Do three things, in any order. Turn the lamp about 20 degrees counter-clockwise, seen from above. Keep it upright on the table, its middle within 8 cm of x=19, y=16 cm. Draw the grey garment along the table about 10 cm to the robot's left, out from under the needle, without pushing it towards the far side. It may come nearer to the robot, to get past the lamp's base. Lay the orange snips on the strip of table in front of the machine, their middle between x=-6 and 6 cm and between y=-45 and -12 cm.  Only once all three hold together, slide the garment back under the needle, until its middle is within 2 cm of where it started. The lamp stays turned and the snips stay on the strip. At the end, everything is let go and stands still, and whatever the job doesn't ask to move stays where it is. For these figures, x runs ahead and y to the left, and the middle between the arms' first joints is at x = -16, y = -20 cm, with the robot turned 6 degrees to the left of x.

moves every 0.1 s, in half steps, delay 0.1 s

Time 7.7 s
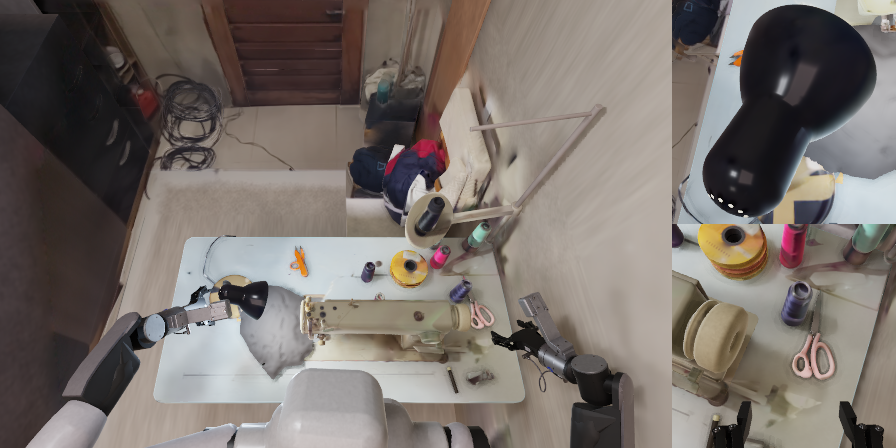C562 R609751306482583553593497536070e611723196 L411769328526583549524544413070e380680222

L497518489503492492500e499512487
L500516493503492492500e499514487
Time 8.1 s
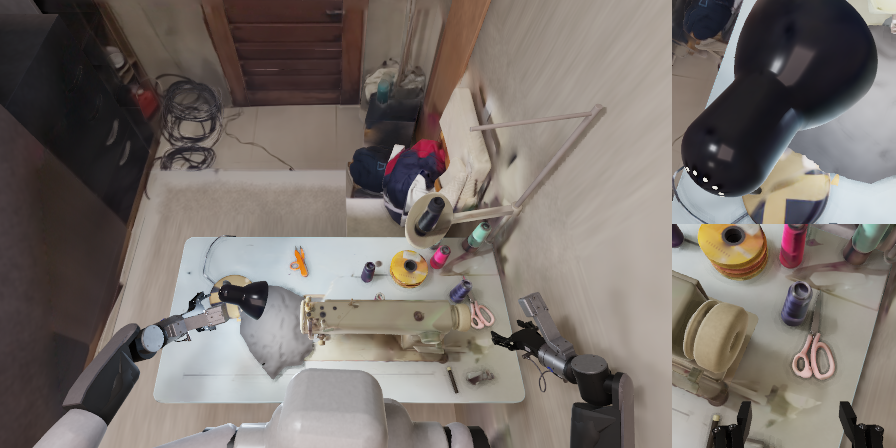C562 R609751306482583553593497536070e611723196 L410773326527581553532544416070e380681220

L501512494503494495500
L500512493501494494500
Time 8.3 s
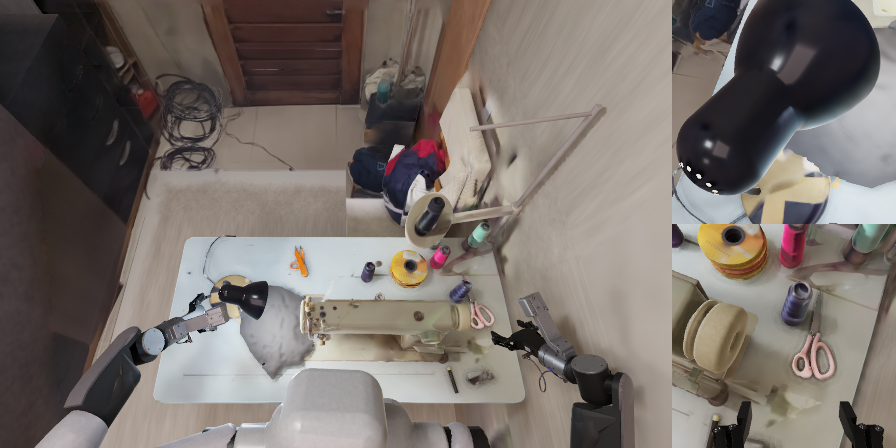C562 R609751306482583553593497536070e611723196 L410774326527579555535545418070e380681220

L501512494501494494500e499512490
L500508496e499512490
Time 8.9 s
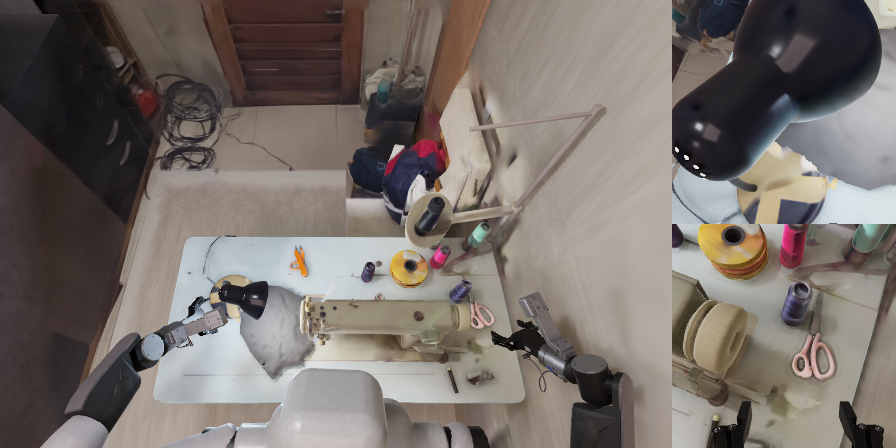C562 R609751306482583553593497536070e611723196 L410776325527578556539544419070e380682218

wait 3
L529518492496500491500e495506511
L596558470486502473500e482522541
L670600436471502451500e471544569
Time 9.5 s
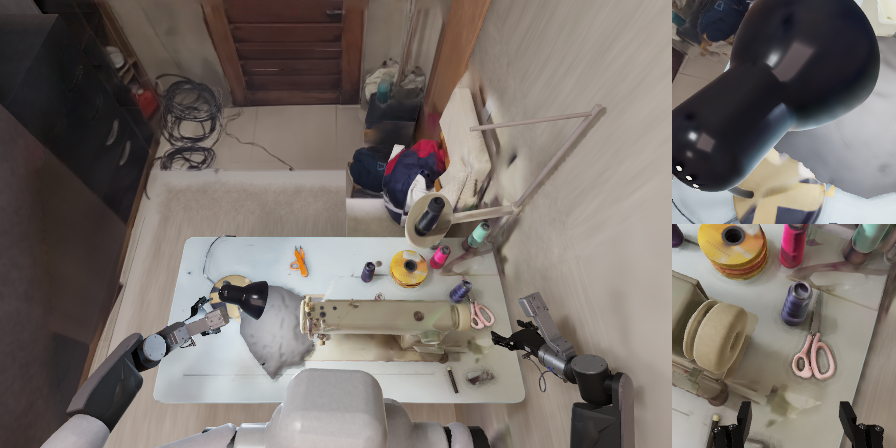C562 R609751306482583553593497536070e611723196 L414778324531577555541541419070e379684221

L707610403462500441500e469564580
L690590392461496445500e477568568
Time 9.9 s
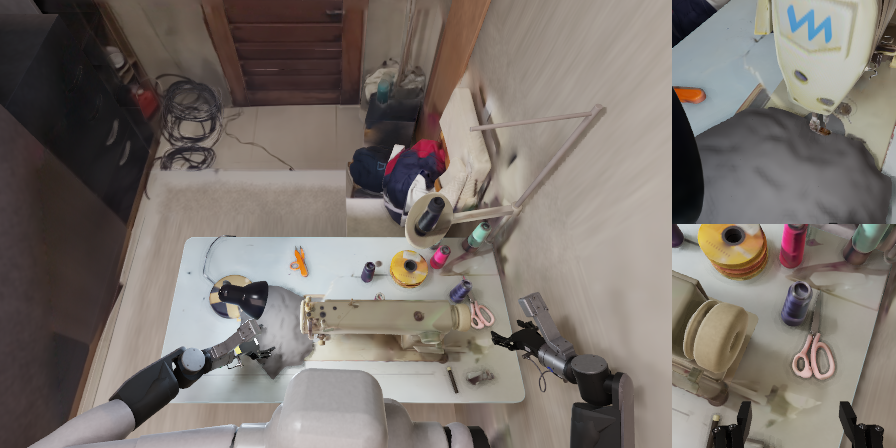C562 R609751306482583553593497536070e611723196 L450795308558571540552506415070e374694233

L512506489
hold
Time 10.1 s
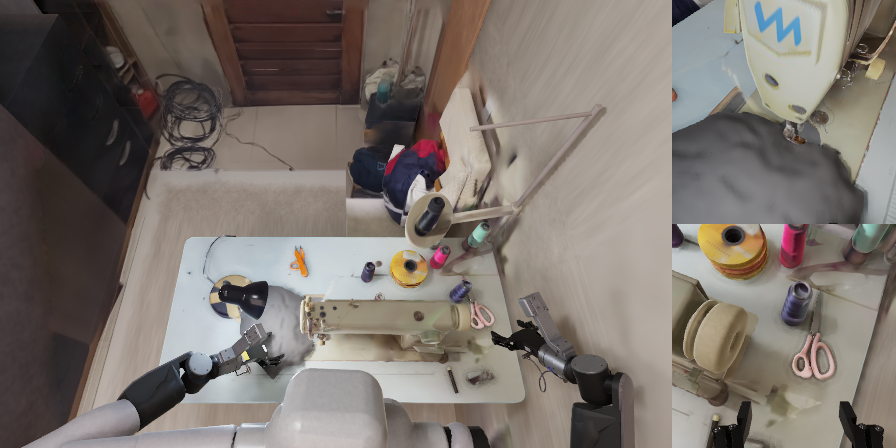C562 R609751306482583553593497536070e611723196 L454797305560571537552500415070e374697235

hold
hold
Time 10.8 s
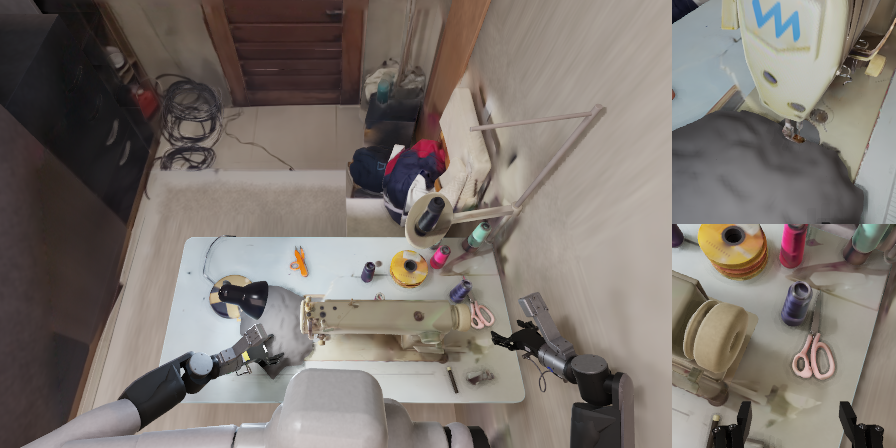C562 R609751306482583553593497536070e611723196 L454798305560571537552500415054e374698235

L499524497498500499486
L500532500498500499495
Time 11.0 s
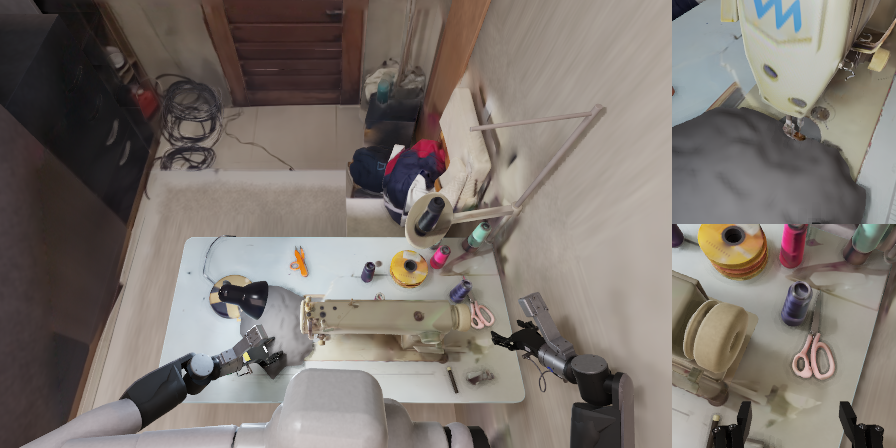C562 R609751306482583553593497536070e611723196 L454800305560571537552500415041e373699236

L492524490500506500500
L478514479499512502500
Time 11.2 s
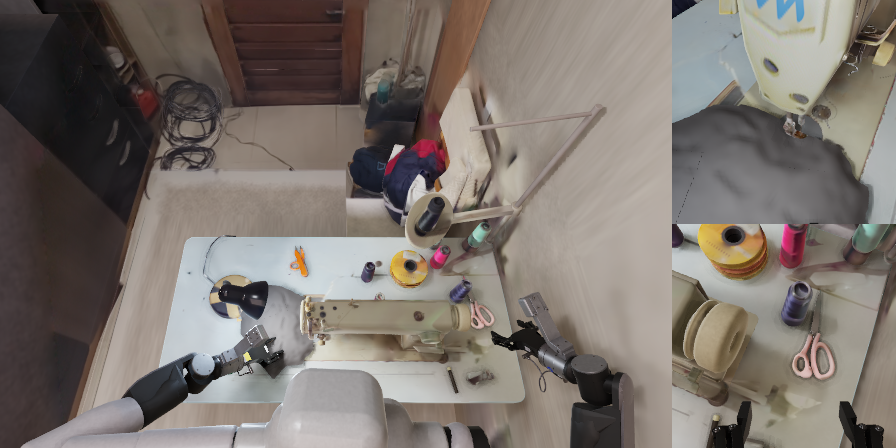C562 R609751306482583553593497536070e611723196 L455802305562570537551501414038e373701237

L462512467496518502500
L451512465498520503500
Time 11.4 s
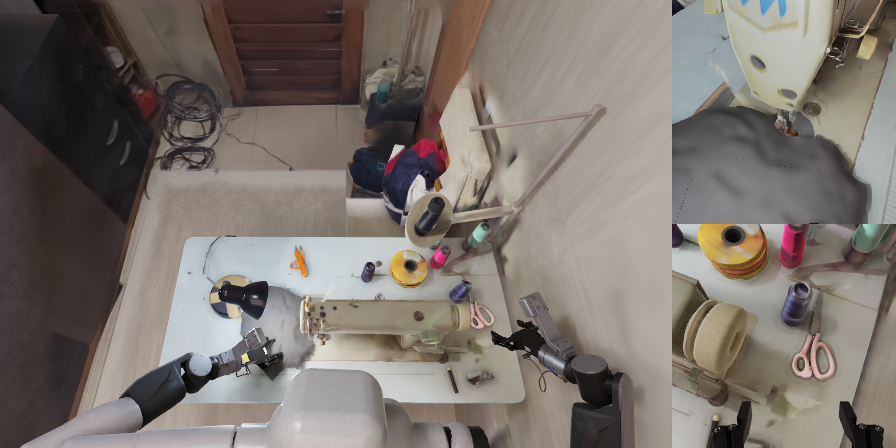C562 R609751306482583553593497536070e611723196 L453802303564569533546500411037e373700236

L442512464497524505500
L436512463497526505500
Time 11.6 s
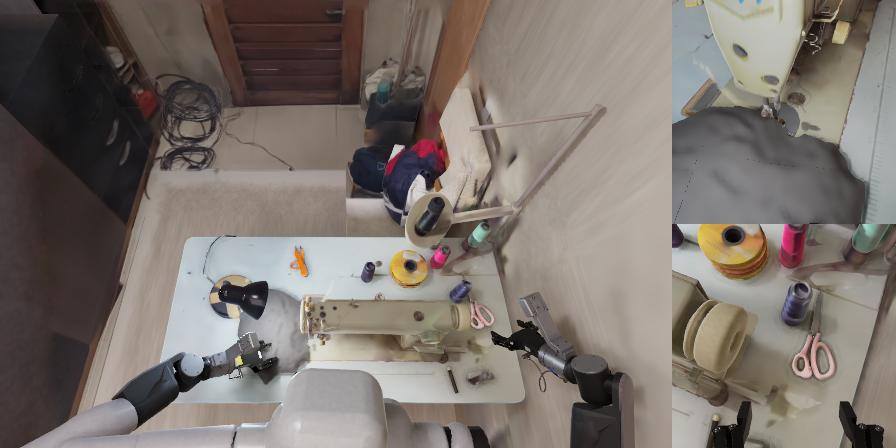C562 R609751306482583553593497536070e611723196 L450802299567569527538500407037e374698235

L427512469499528506500
L425512470500530504500
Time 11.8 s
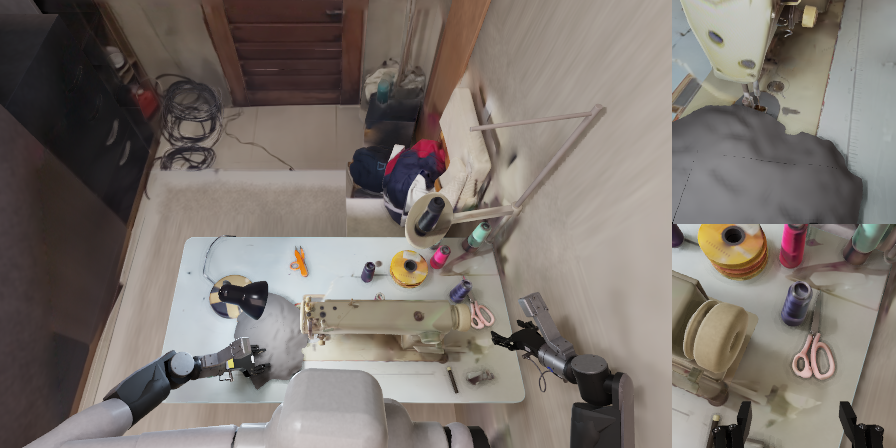C562 R609751306482583553593497536070e611723196 L445802295570569520527500404037e374696235

L422510475500530504500
L421510479499530506500
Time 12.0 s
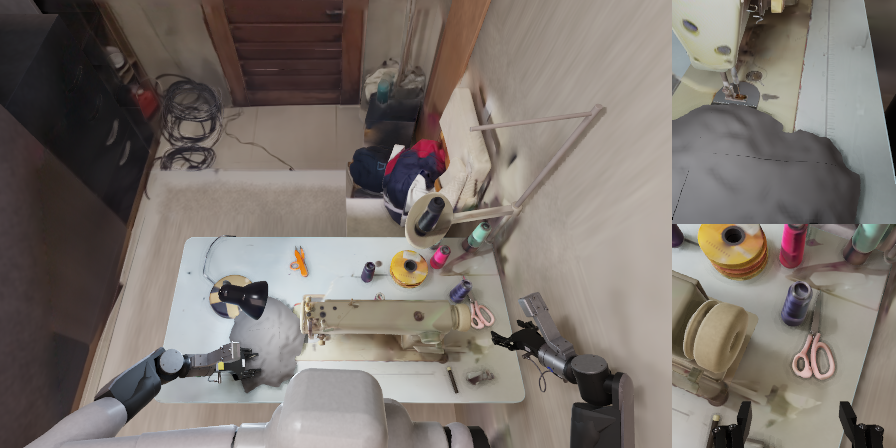C562 R609751306482583553593497536070e611723196 L439802292572569511515500401037e374696235

L424510486500530504500
L427508488501528503500
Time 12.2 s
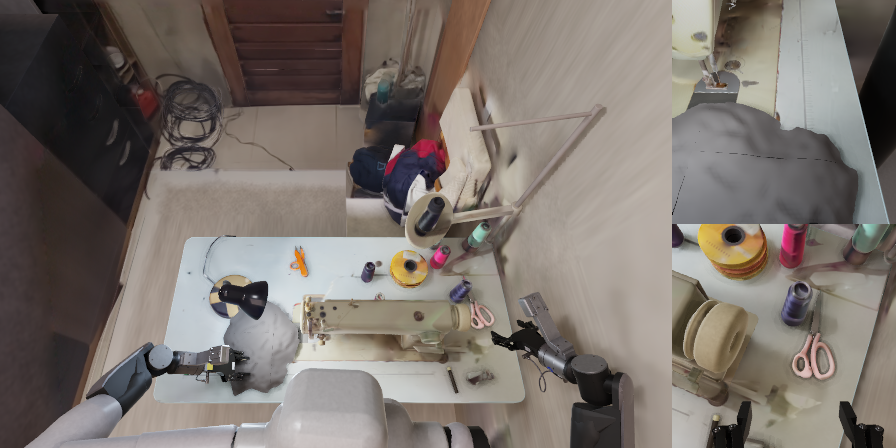C562 R609751306482583553593497536070e611723196 L432802290572569502503500400037e374697235

L433508494500524504500
L441508496500522504500
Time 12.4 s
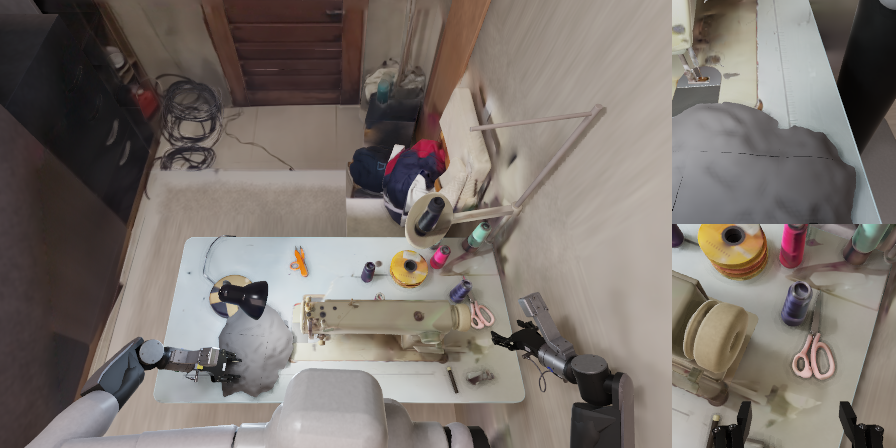C562 R609751306482583553593497536070e611723196 L426802288572569495493500400037e373699236

L462508500501512503500
L469508500501510503500
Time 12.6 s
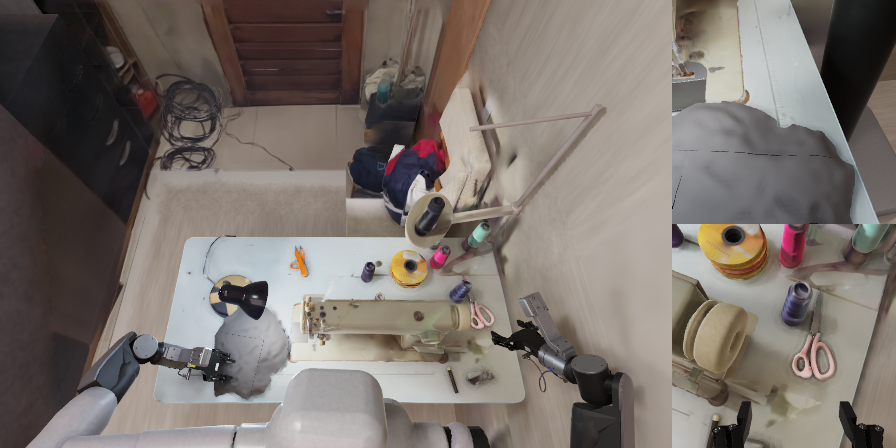C562 R609751306482583553593497536070e611723196 L421802288571570490486501401037e373701237

L467506496498512503500
L475482499498508503500
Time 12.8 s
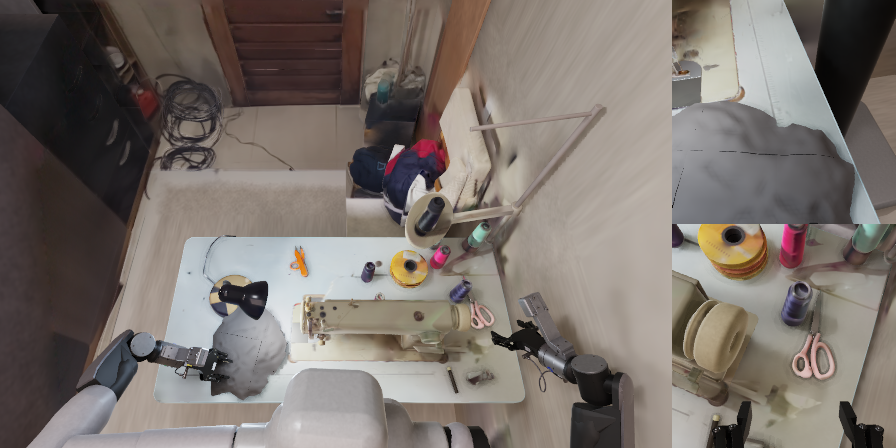C562 R609751306482583553593497536070e611723196 L419803288570570487482501402037e373702237

L486456500
L494464501
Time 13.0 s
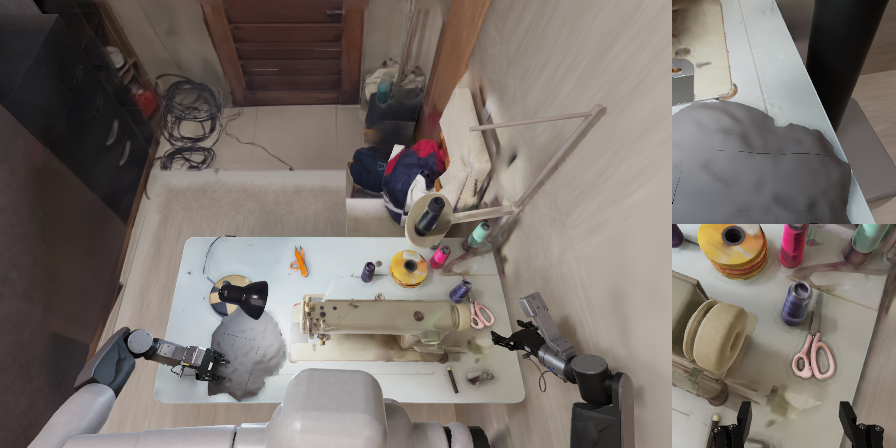C562 R609751306482583553593497536070e611723196 L417800287570570485480499402037e373701237

L496488502
hold
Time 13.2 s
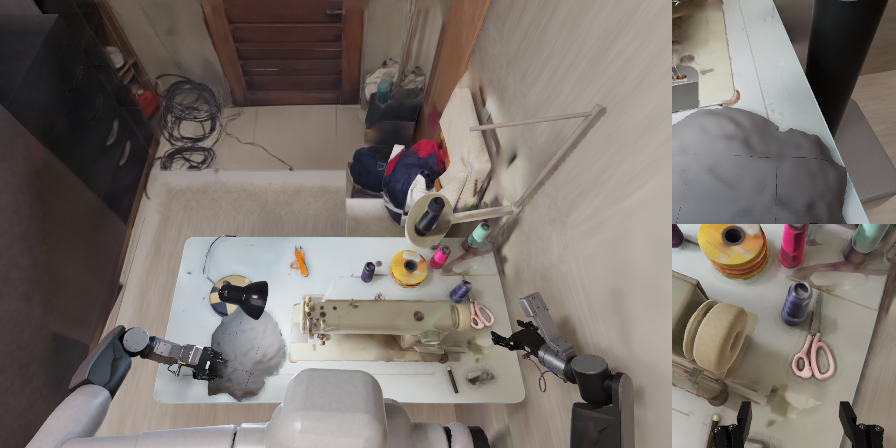C562 R609751306482583553593497536070e611723196 L416797287569571485480500402037e373699236

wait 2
L494494517506502501500e500502500
L484478560521506504500e498512503
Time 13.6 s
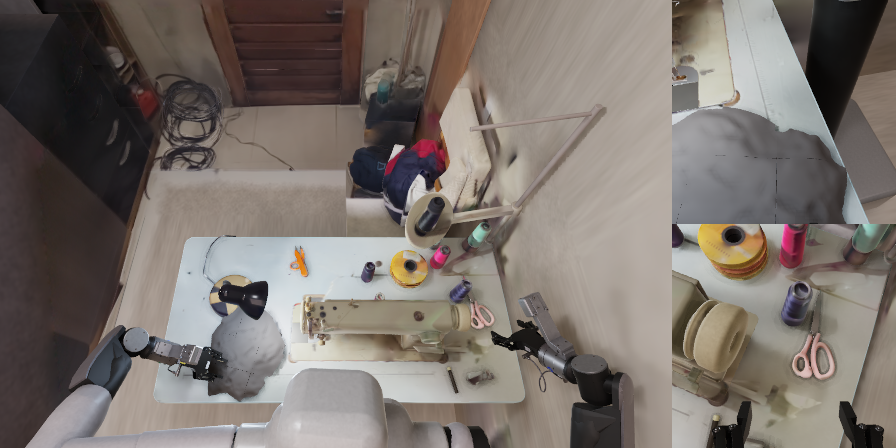C562 R609751306482583553593497536070e611723196 L416797288569571486479500402037e373699236

L471452619541514507500e498524511
L459418668556518512500e497534520
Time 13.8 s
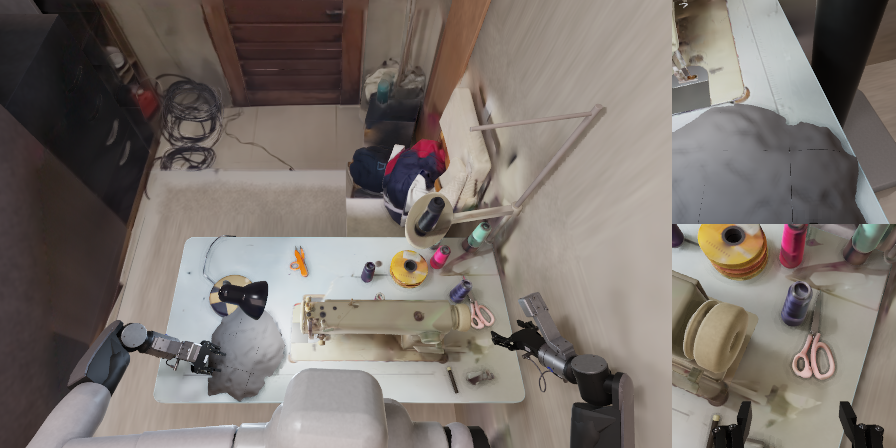C562 R609751306482583553593497536070e611723196 L414794295567573490476509403037e373701237

L452384694566518515500e499536528
L448352696571516518500e501530536
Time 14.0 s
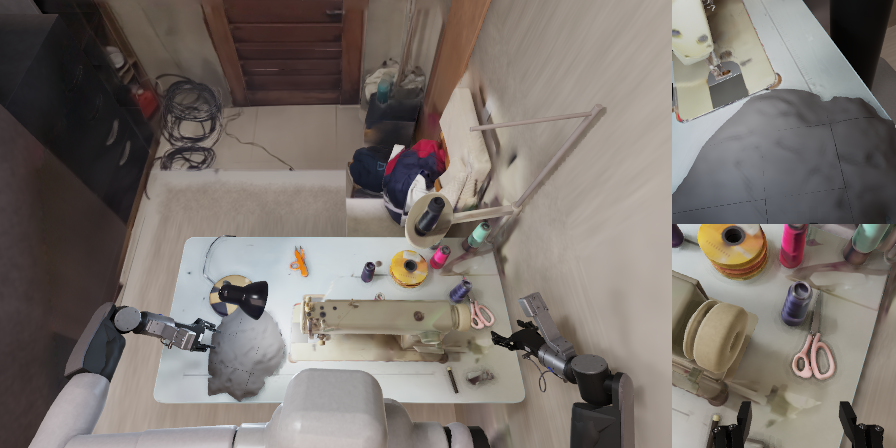C562 R609751306482583553593497536070e611723196 L409786312563578500468526409037e373704239

L447332679568512519500e501522540
L453332647560508516500e503514540
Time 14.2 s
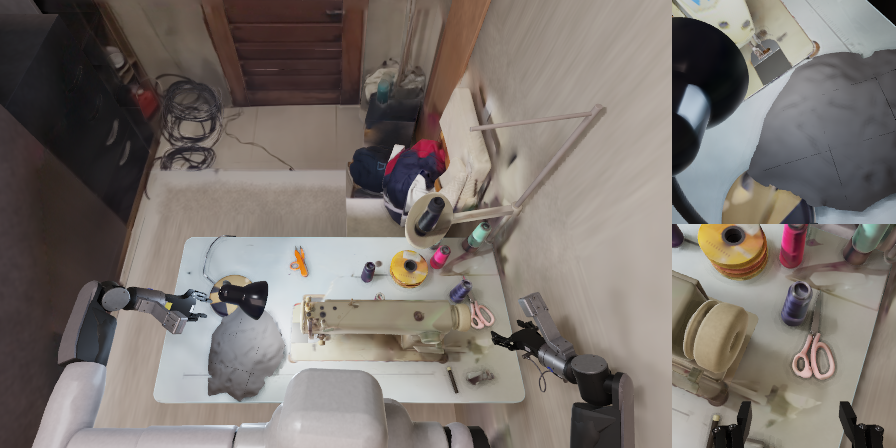C562 R609751306482583553593497536070e611723196 L404771331558580516460544419037e373707242

L463356609548506514500e504506535
L479404564531504507500e502500523
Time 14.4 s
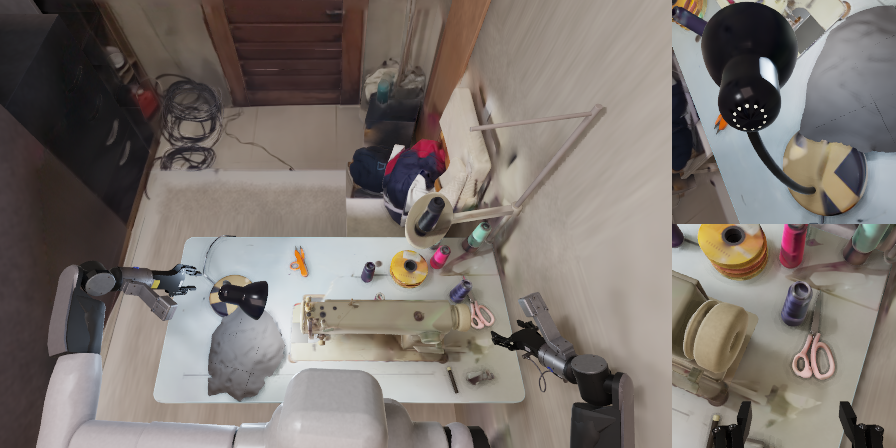C562 R609751306482583553593497536070e611723196 L399756344554579530455556430037e373708246

L493458526512500503500e501500510
L499492506
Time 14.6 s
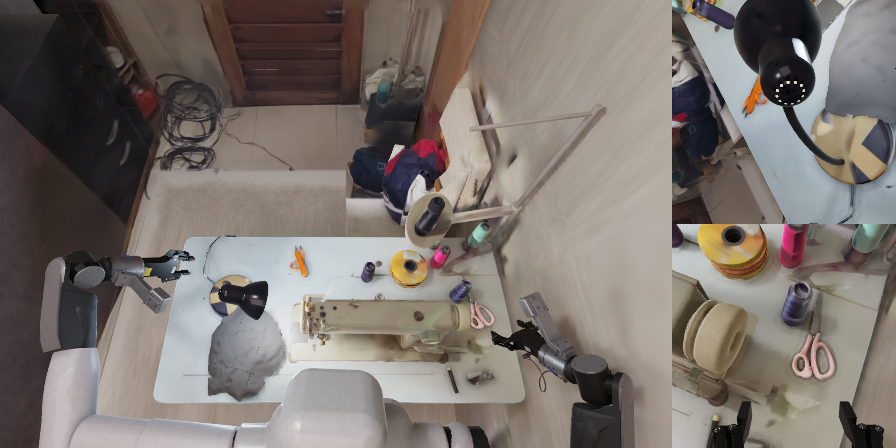C562 R609751306482583553593497536070e611723196 L397748349552577536454561436037e374708248

hold
hold
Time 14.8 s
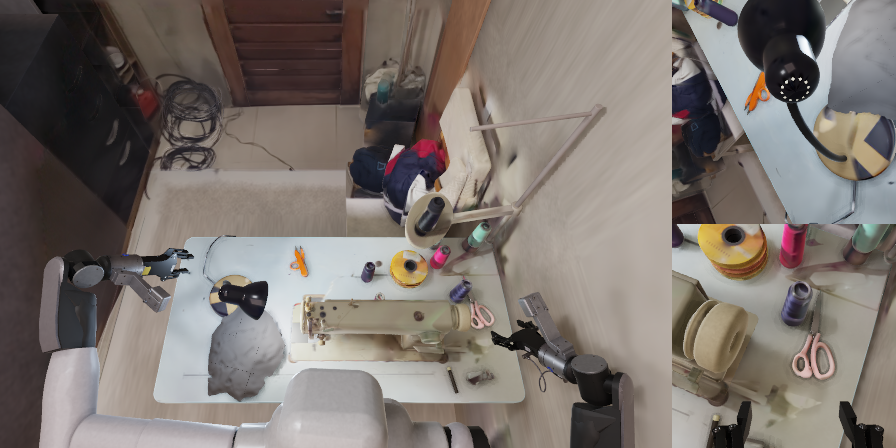C562 R609751306482583553593497536070e611723196 L397747350552577537454561436037e374708248

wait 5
L503506502e501502506
L516522512497504498500e503508521
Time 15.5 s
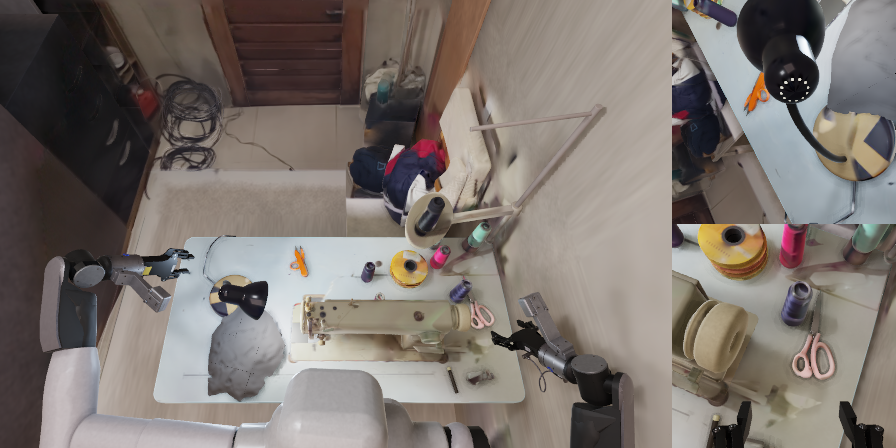C562 R609751306482583553593497536070e611723196 L397747350552577537454561436037e374709249

L535540527494508499500e509516543
L556560539490510501500e514522565
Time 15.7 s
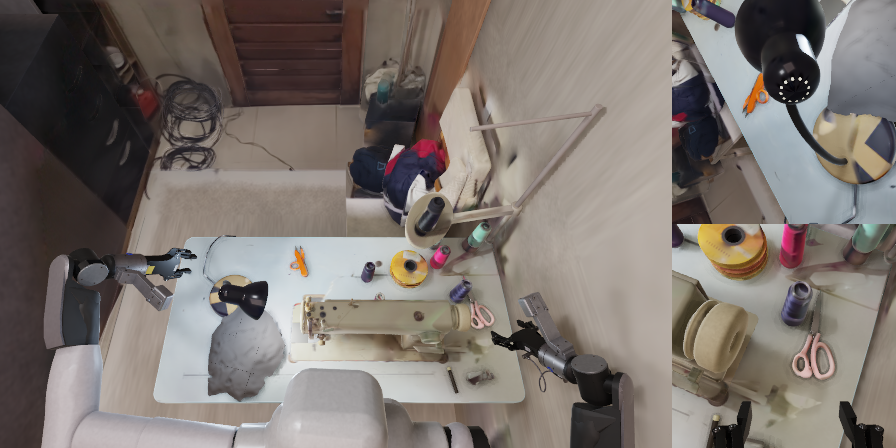C562 R609751306482583553593497536070e611723196 L399750351552578534453560436037e374710251

L575570549487512501500e523524580
L593582555485518505500e534524597
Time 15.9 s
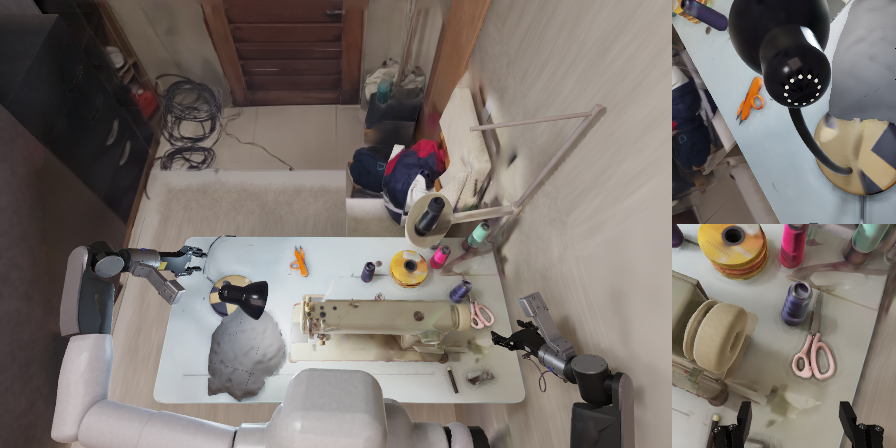C562 R609751306482583553593497536070e611723196 L405757355553580529450557435037e376712258

L606586557485520509500e548522608
L619584555486524515500e559516613
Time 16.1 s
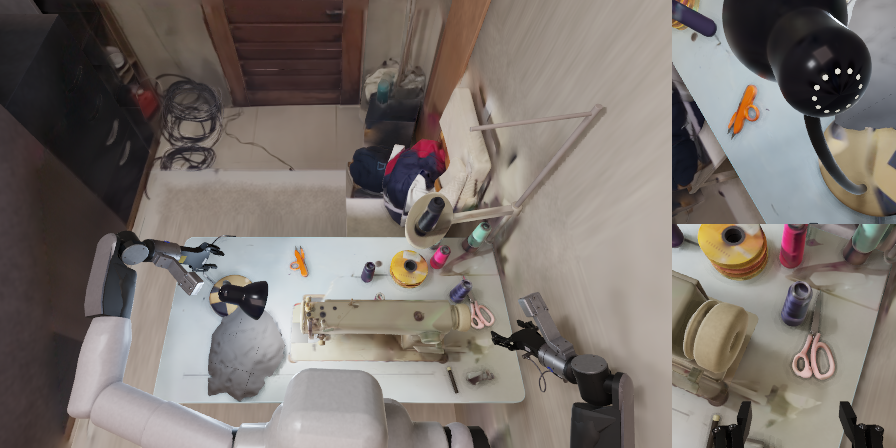C562 R609751306482583553593497536070e611723196 L414766361552583521444552436037e380714268

L625580552487526520500e573508614
L625574550490528527500e587500611
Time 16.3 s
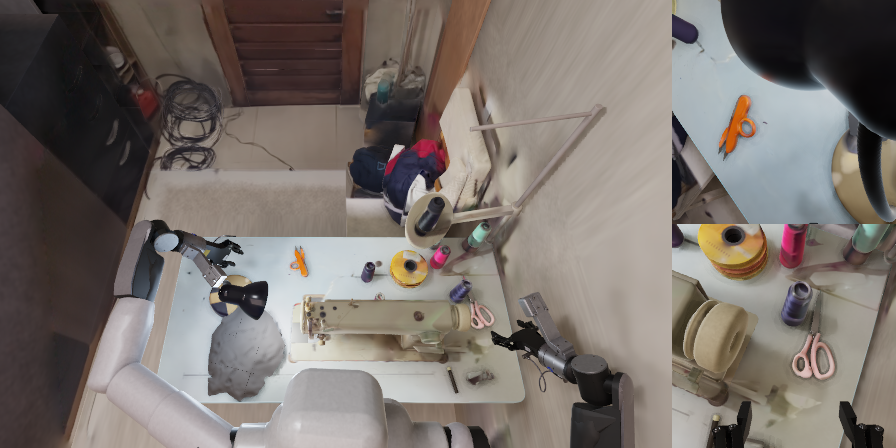C562 R609751306482583553593497536070e611723196 L426775366548587513435545438037e386716279

L621562545494528532500e596494603
L612548544498528537500e603486592
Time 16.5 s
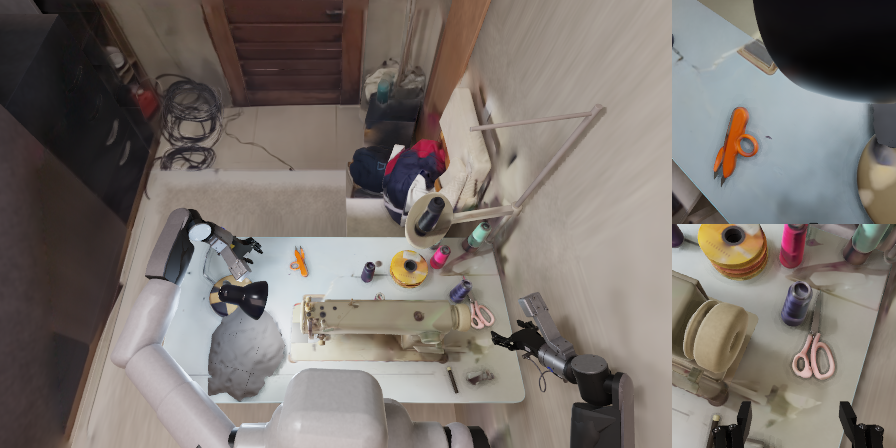C562 R609751306482583553593497536070e611723196 L438783371540592505425535444037e395716290

L601532542503528537500e607480578
L588518541507526538500e604476565
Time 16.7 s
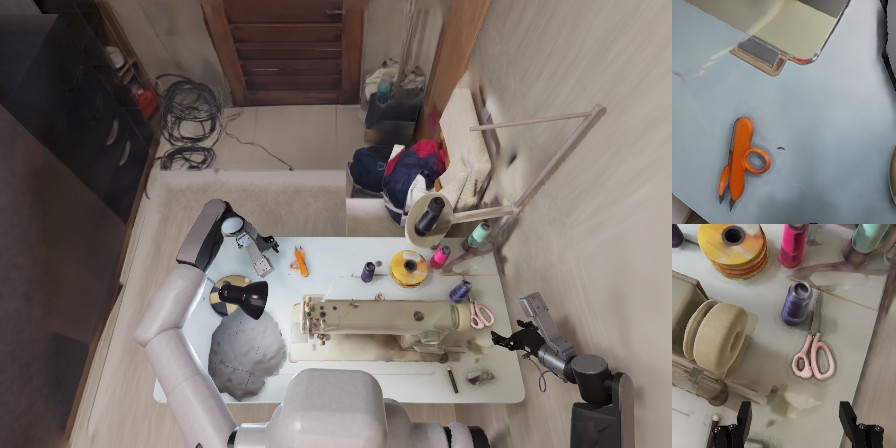C562 R609751306482583553593497536070e611723196 L449788375527596502416525452037e405715299

L573506541511522535500e597474549
L561496538513520532500e588474536
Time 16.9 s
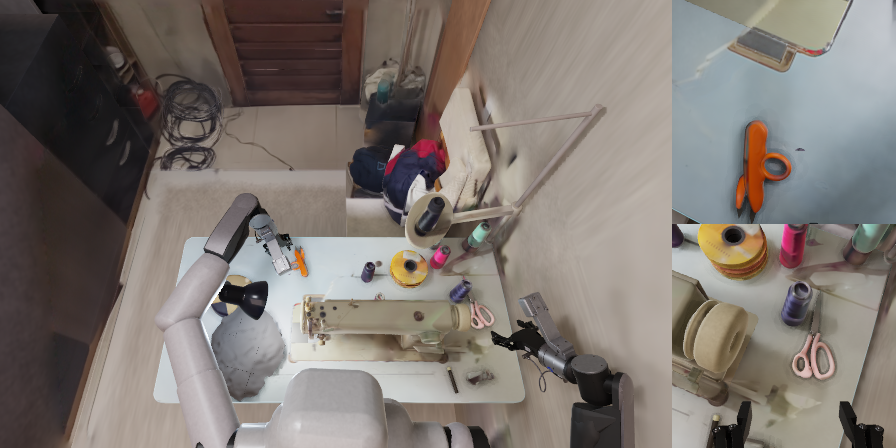C562 R609751306482583553593497536070e611723196 L457790378514599503409514460037e416713305

L547490534512516526500e574478525
L534488526509512520500e558482517
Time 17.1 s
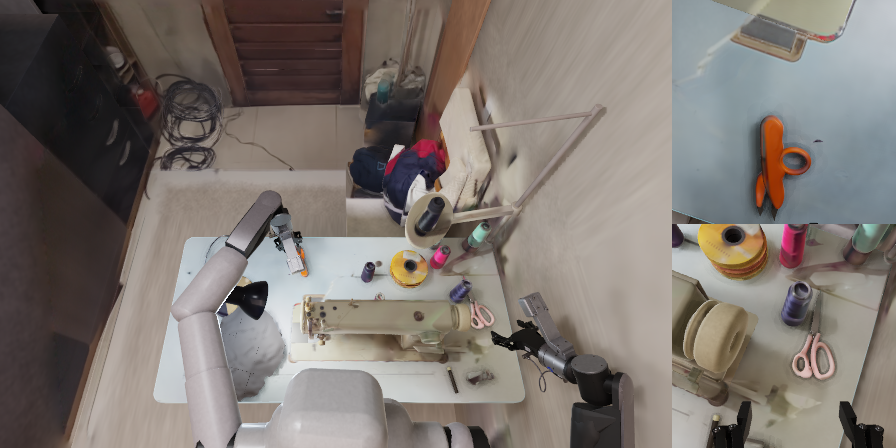C562 R609751306482583553593497536070e611723196 L463789382504600506406506467037e424710308

L520490517507506511500e534488510
L505494510504502505500e512494503
